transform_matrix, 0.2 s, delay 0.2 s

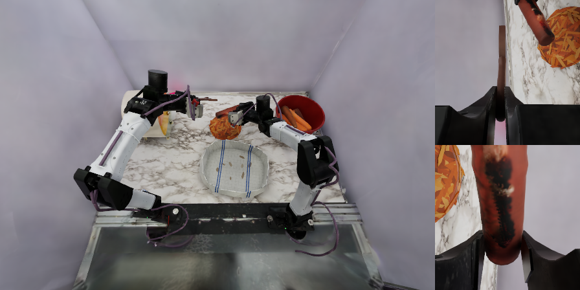R 503 -61 167, 60 68 -42, 46 14 88, 40. L 387 136 332, 51 -75 -42, -63 2 -78, 10. Camera -110 16 853, 49 3 -87, 7 -100 0
right matrix: -0.651 0.460 0.603 0.503 0.724 0.138 0.676 -0.061 0.228 0.877 -0.423 0.167; gripper: 0.040
left matrix: -0.592 -0.627 0.506 0.387 -0.660 0.016 -0.751 0.136 0.463 -0.779 -0.424 0.332; gripper: 0.010

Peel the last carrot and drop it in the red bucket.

right matrix: -0.797 0.121 0.591 0.549 0.598 0.020 0.802 -0.048 0.085 0.993 -0.088 0.253; gripper: 0.000
left matrix: -0.718 -0.274 0.640 0.420 -0.696 0.271 -0.665 0.098 0.008 -0.923 -0.385 0.338; gripper: 0.000
